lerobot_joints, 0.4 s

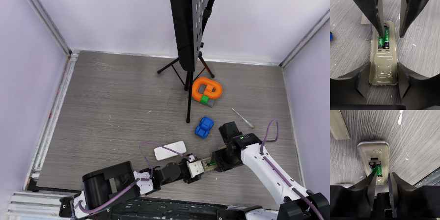R joints 18 87 51 -58 0 89, 199 -200 43, -6 -2 -100, -94 -34 7, 29. L joints -66 119 41 62 3 1, 190 -138 18, 35 -89 -28, -93 -36 0, 49. Camera 61 6 892, 40 2 -92, 7 -100 1
{"right_j1.pos": 18.4, "right_j2.pos": 86.5, "right_j3.pos": 50.8, "right_j4.pos": -58.0, "right_j5.pos": 0.1, "right_j6.pos": 88.6, "right_grip.pos": 33, "left_j1.pos": -65.7, "left_j2.pos": 119.4, "left_j3.pos": 40.9, "left_j4.pos": 62.2, "left_j5.pos": 2.7, "left_j6.pos": 1.4, "left_grip.pos": 56}

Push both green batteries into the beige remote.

{"right_j1.pos": 18.8, "right_j2.pos": 85.8, "right_j3.pos": 52.4, "right_j4.pos": -57.0, "right_j5.pos": 0.0, "right_j6.pos": 89.0, "right_grip.pos": 7, "left_j1.pos": -65.8, "left_j2.pos": 119.2, "left_j3.pos": 41.1, "left_j4.pos": 60.8, "left_j5.pos": 2.5, "left_j6.pos": 1.5, "left_grip.pos": 8}
